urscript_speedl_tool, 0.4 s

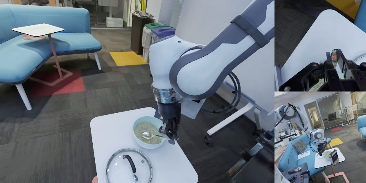R 182 426 324, 29 93 -22, -58 -1 -82, 15. Camera 546, 7 58 81, 99 -12 0

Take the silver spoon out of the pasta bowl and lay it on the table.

speedl(in_tool([0.044, 0.002, -0.109, 0.00, 0.00, 0.00]), a=5)
rq_move(254)
